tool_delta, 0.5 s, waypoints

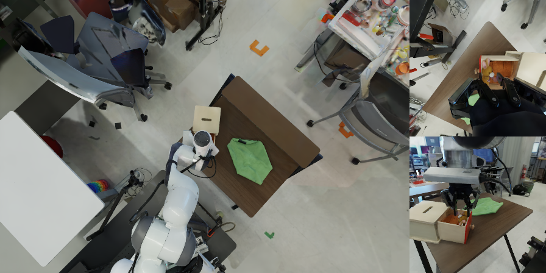R -11 1400 114, 0 100 -1, 4 1 100, 48. Camera 1517, 0 99 12, 100 0 0

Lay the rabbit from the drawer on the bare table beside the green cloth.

R498523520499500500499
